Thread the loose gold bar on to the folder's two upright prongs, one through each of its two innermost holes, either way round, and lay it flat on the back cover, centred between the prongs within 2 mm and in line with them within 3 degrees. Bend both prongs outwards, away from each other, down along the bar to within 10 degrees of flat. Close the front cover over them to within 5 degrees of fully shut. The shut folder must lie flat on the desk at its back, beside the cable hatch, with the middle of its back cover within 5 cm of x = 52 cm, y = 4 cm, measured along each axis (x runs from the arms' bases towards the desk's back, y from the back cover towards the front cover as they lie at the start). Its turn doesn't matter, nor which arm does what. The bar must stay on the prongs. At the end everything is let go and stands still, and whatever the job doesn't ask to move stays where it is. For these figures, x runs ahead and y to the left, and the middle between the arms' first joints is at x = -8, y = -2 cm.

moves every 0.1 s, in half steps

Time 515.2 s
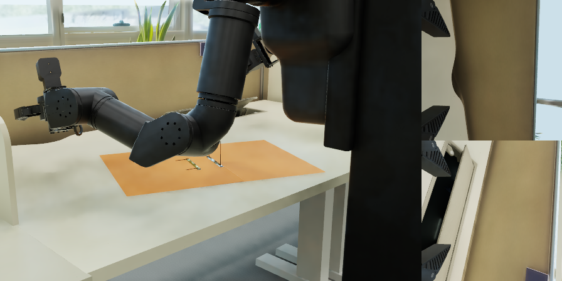C514 R507563700428558539548501588108e602548614 L387567585452528583587498550108e489557485

L514496505496496494500
L531492513492492488500
L553482524487490485500
L565482527483488479500e503502518
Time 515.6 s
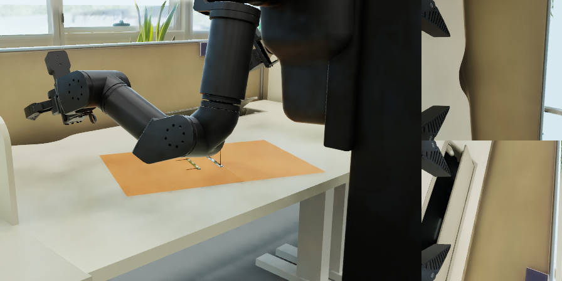C514 R507563700428558539548501588108e602548614 L394567587450540577582493557108e491558488

L549478524489492486500e493500512
L547476524490492488500
L559488524485486481500
L551478530491492486500
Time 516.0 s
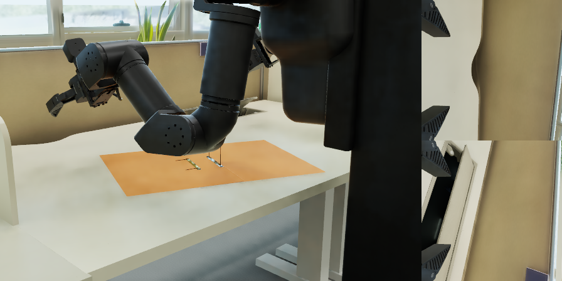C514 R507563700428558539548501588108e602548614 L405565591450554568576489564108e491559496

L547478530491492486500e495496564
L557490526485486479500e485490571
L547484528491492486500
L539490516487490485500
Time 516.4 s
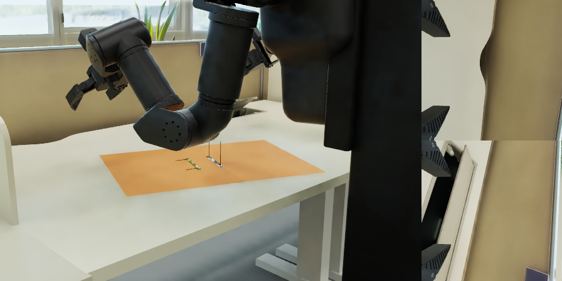C514 R507563700428558539548501588108e602548614 L415563596453564560570486570108e489557507

L555502520483486479500e468482541
L545504514483486481500e474484537
L561504520481484475500e495484566
L575508527479482471500e415468465
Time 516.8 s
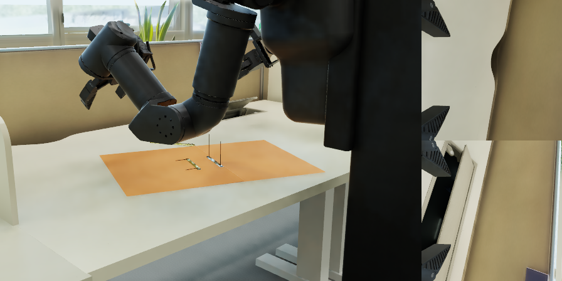C514 R507563700428558539548501588108e602548614 L423563600455573551562484577108e483554509

L565508525483486475500e383454421
L571534511473488473500e336410403
L577542513471488473500e327366437
L554528510477490483500e375384477
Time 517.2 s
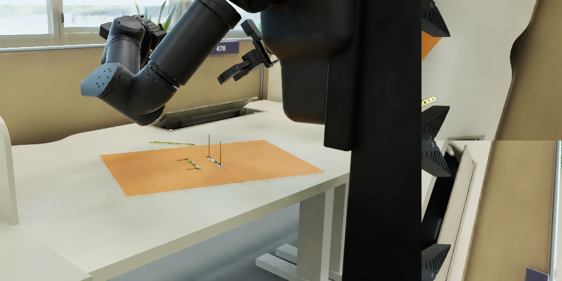C514 R507563700428558539548501588108e602548614 L434564605465584541554482582108e460542498

L550530506475486485500e402386512
L559524516477486483500
L541512516486492489500
L537516515486492489500
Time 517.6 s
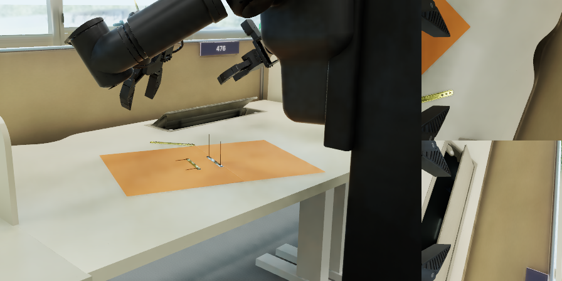C514 R507563700428558539548501588108e602548614 L446570607475594524543488590108e446522504

L553522520483486481500
L541514518487492487500
L533514519488492489500
L541520518485488483500e502470554
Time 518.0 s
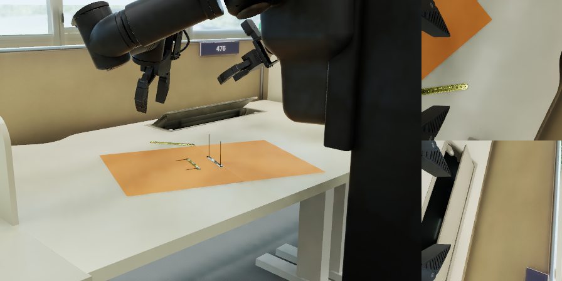C514 R507563700428558539548501588108e602548614 L454573610485598514535492593108e444516514

L541518518487490487500
L516508509494494494500
L516510507494494492500
L518512507494494492500e499472528
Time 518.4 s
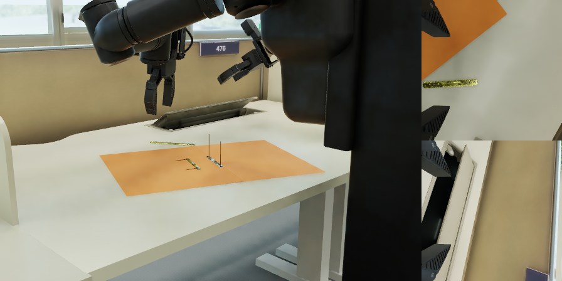C514 R507563700428558539548501588108e602548614 L462576613493600507529495596108e446513521

L520510509494496494500e499466528
L510506508494496496500
L510506508496496496500
L510508506496496496500
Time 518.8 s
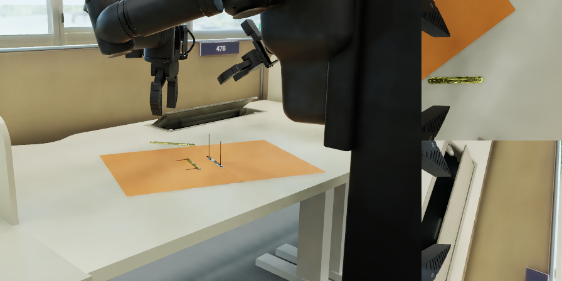C514 R507563700428558539548501588108e602548614 L464578614496600504526498596108e446509525

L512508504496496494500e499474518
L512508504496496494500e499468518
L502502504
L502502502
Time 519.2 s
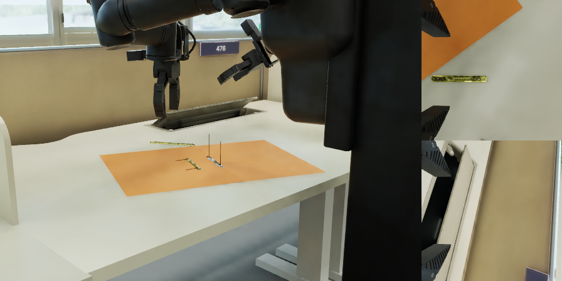C514 R507563700428558539548501588108e602548614 L467579615500600501524499597108e446506528

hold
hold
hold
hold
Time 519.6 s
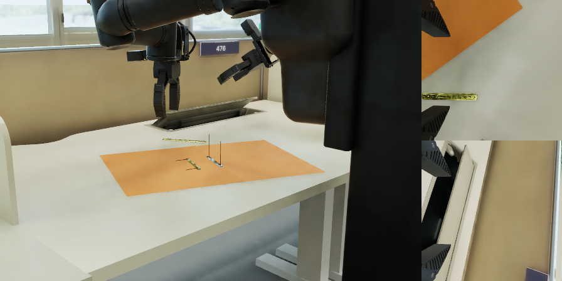C514 R507563700428558539548501588108e602548614 L467579615499600501524499597108e446506528

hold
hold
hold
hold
